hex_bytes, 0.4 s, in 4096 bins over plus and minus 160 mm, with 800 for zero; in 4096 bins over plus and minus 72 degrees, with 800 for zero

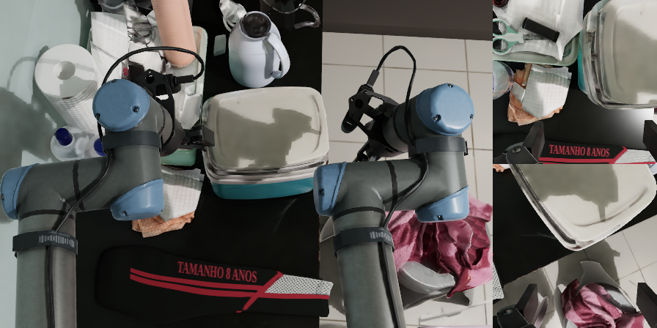R 213 1079 432, -24 95 19, 46 -6 89, 88. L -122 1073 429, 18 97 17, 98 -19 4, 88. Camera 1382, 0 94 35, 100 0 0

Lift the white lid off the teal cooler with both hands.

9ABB8BAE68FD7A855F000B16AAFAD77AC7477B3001
